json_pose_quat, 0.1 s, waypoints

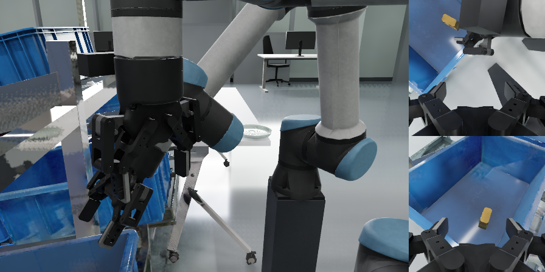R 447 202 196, 48 42 -77, 63 -78 -4, 85. L 339 258 307, 1 1 -100, -67 -74 -1, 85. Camera 273 609 489, 1 -95 -32, -100 -1 0
{"right": {"position": [0.447, 0.202, 0.196], "rotation": [0.130, -0.889, -0.308, -0.314], "gripper": 0.085}, "left": {"position": [0.339, 0.258, 0.307], "rotation": [0.005, -0.933, 0.361, -0.002], "gripper": 0.085}}

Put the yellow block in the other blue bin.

{"right": {"position": [0.426, 0.181, 0.232], "rotation": [0.131, -0.890, -0.305, -0.311]}}
